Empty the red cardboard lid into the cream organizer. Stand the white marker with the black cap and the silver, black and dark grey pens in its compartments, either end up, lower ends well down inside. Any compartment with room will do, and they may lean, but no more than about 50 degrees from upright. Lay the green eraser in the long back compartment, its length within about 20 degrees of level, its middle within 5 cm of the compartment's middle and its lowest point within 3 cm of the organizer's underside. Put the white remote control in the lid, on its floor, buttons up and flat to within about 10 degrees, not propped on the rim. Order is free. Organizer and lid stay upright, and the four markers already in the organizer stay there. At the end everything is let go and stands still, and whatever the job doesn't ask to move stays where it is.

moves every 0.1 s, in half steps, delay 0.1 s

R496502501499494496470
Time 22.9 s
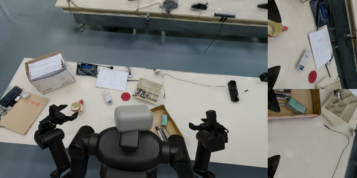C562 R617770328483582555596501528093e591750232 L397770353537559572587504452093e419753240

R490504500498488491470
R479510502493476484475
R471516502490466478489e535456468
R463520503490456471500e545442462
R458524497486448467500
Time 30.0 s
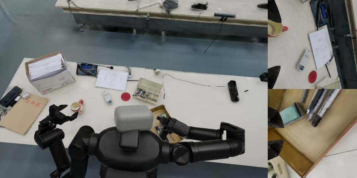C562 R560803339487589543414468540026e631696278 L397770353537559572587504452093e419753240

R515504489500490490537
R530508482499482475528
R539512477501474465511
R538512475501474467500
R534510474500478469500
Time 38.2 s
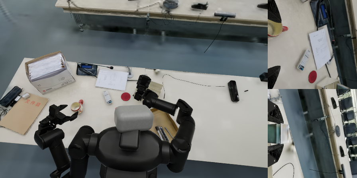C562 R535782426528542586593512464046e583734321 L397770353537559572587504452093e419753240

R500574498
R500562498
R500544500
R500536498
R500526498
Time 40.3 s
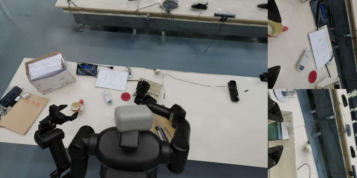C562 R534801425525553581593511465054e580739319 L397770353537559572587504452093e419753240

R512496500465494521500
R515496499462494527500
R520496500463494529500
R522496502463492529500
R528494504465492532500
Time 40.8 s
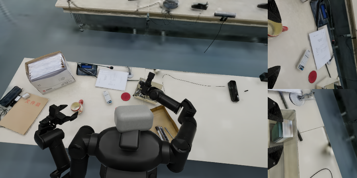C562 R535802424504579561592521467054e588730322 L397770353537559572587504452093e419753240

R534494503468492534500
R538494502474492536500
R540496502478490538500
R541500500486492536500
R540502502493496533500
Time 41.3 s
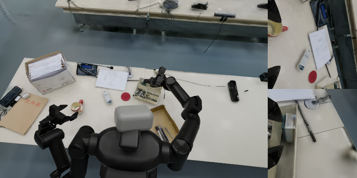C562 R540803422469588537585543469054e591721325 L397770353537559572587504452093e419753240

R532504494497496526500
R533500497498498518500
R531486490500498508500
R539476490
R533468486
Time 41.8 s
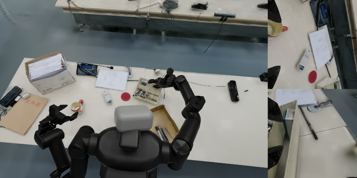C562 R548802420452581533577557471054e592718326 L397770353537559572587504452093e419753240

R532468484
R528452483499502494500
R526438485501504486500
R517428487505504487500
R517430487503502486500
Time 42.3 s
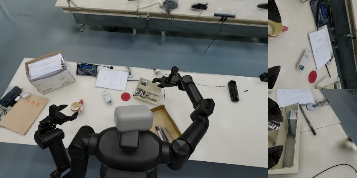C562 R555791416459584535580552469054e603715319 L397770353537559572587504452093e419753240

R514448491502500490500
R509462498503502495500
R507482497
R502492498
hold
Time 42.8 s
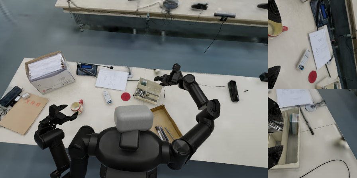C562 R558782414465586536583547468054e609712316 L397770353537559572587504452093e419753240

R504498501
hold
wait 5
R486504507500500498508
R474510515499500496508
R443526529500500490506
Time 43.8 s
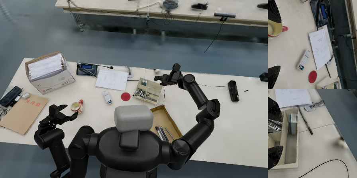C562 R557782415466587537583546468057e607712317 L397770353537559572587504452093e419753240

R426536544501502486500
R406538542499500484500
R407536544501502484500
R426534534503502486500
R451536521500502488500
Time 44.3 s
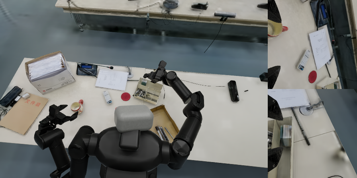C562 R535790426479590539587535466061e590715328 L397770353537559572587504452093e419753240

R480548510500502492500
R493556503
R503560495
R501556494
R499542496
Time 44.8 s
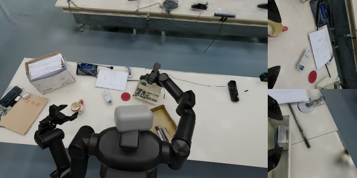C562 R533801428482590539588533465061e582718331 L397770353537559572587504452093e419753240

R499530496
R498516498
R498508498
R498504500
R498504498
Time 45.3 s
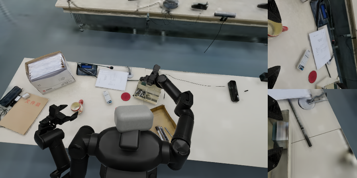C562 R533806428482590539588532465061e580719331 L397770353537559572587504452093e419753240

R498504498
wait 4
R513500495497498504496
R527498487495498505500
R545494489494500509500
R545492489495498515500
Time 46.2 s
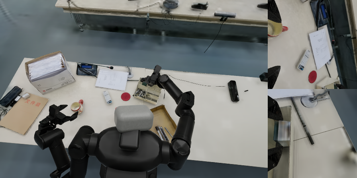C562 R536806425478591535588535466058e583719330 L397770353537559572587504452093e419753240

R540494494500498520500
R535494497501500525500
R528498493501498525500
R528498493502498521500
R528500493500498518500
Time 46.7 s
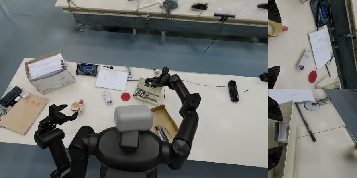C562 R542805423459584534580551470058e588718329 L397770353537559572587504452093e419753240

R527500495501498516500
R532486494500500508500
R535472487
R538464485
R536464485
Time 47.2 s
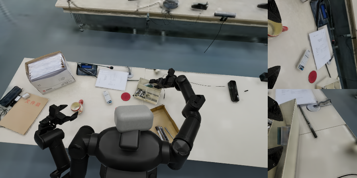C562 R550803419451581533576558470058e592716327 L397770353537559572587504452093e419753240

R528452485501502494500
R523442488502504488500
R515426489503504486500
R519422486501504484500
R514434493502502488500
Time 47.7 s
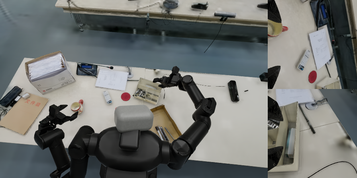C562 R557790415461585535580550468058e605713319 L397770353537559572587504452093e419753240

R509456496504500493500
R503478496
R502490500
R502496502
R502496502
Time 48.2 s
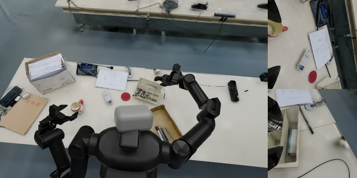C562 R558783414465586536583547468058e609709316 L397770353537559572587504452093e419753240

R502496502
R502496502
R502496502
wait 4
R503504484498496498466
R506508471497492495466
